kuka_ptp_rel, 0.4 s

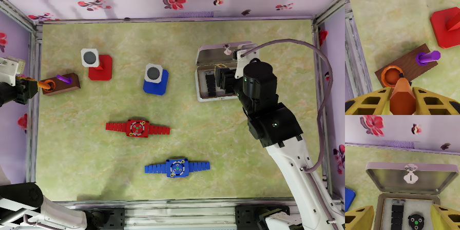R joints 19 104 94 -30 7 9, 505 -156 242, 76 13 -64, 15 -99 -3, 54. L joints 28 125 118 -59 25 40, 491 475 160, 51 -21 -83, -31 -95 5, 18. Camera 307 20 862, 9 0 -100, -2 -100 0

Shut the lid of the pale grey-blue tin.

R: PTP_REL {A1 -0.41, A2 2.02, A3 0.95, A4 0.75, A5 -0.11, A6 -0.13}
R: GRIP(53.9)
L: PTP_REL {A1 0.22, A2 -0.97, A3 -1.85, A4 1.12, A5 0.24, A6 0.05}
L: GRIP(3.2)
